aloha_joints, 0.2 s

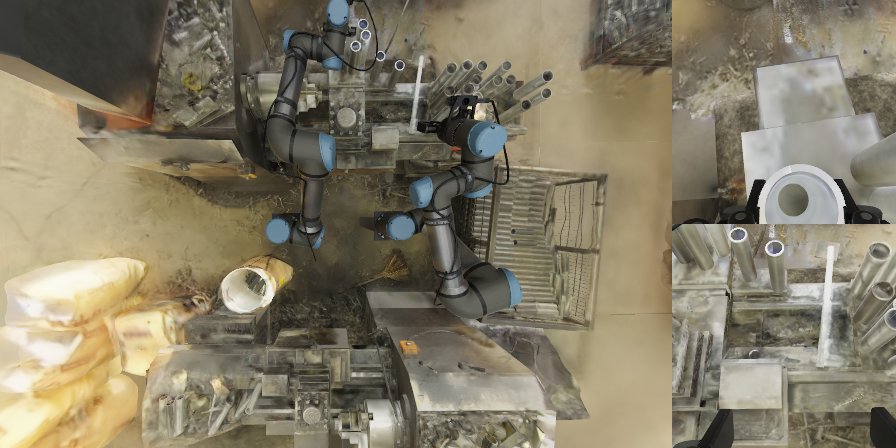R joints -72 -55 -111 -77 83 15, 380 -335 1344, 49 1 -87, 0 -100 -1, 87. L joints -101 -139 -52 -52 92 -2, 879 -23 1109, 49 -8 -87, -15 -99 0, 45. Camera 64 28 2137, -4 -1 -100, -2 -100 1
[-1.767, -2.421, -0.899, -0.901, 1.609, -0.038, 0.52, -1.265, -0.953, -1.934, -1.345, 1.450, 0.270, 1.00]

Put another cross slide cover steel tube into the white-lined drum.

[-1.767, -2.417, -0.887, -0.917, 1.609, -0.043, 0.06, -1.265, -0.953, -1.934, -1.345, 1.450, 0.270, 1.00]
